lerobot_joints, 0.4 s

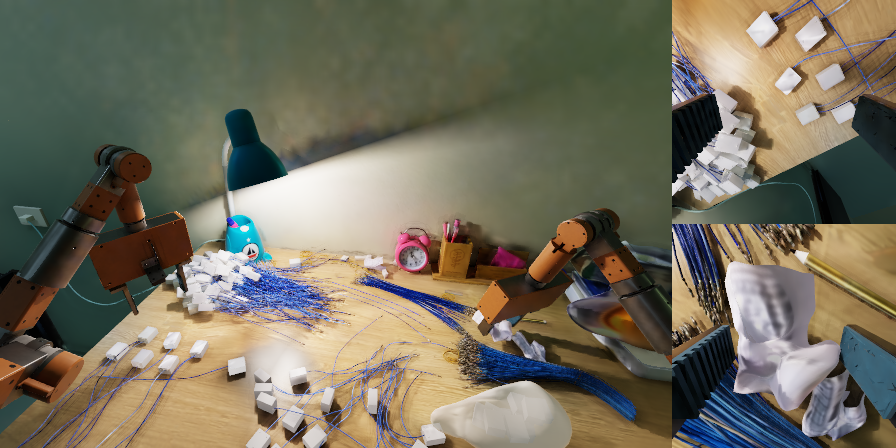R joints 161 -58 -126 -78 57 110 8, 577 -363 41, 26 8 -96, 32 -95 1, 69. L joints -150 -79 118 -85 -42 132 99, 565 364 136, 1 0 -100, -69 72 -1, 87. Torso joints 0. Base. Camera 51 3 574, 88 0 -47, 0 -100 0
{"right_j1.pos": 160.9, "right_j2.pos": -57.7, "right_j3.pos": -126.1, "right_j4.pos": -77.9, "right_j5.pos": 56.7, "right_j6.pos": 110.2, "right_j7.pos": 7.7, "right_grip.pos": 78, "left_j1.pos": -150.2, "left_j2.pos": -79.1, "left_j3.pos": 118.0, "left_j4.pos": -85.2, "left_j5.pos": -41.9, "left_j6.pos": 132.3, "left_j7.pos": 99.2, "left_grip.pos": 99, "t1.pos": 0.1, "forward.pos": 0.0, "left.pos": 0.0, "turn_left.pos": 0.0}

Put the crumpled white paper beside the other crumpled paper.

{"right_j1.pos": 159.8, "right_j2.pos": -57.6, "right_j3.pos": -126.4, "right_j4.pos": -78.0, "right_j5.pos": 56.6, "right_j6.pos": 109.1, "right_j7.pos": 7.7, "right_grip.pos": 32, "left_j1.pos": -150.2, "left_j2.pos": -79.1, "left_j3.pos": 118.0, "left_j4.pos": -85.2, "left_j5.pos": -41.9, "left_j6.pos": 132.3, "left_j7.pos": 99.2, "left_grip.pos": 100, "t1.pos": 0.1, "forward.pos": 0.0, "left.pos": 0.1, "turn_left.pos": 0.0}
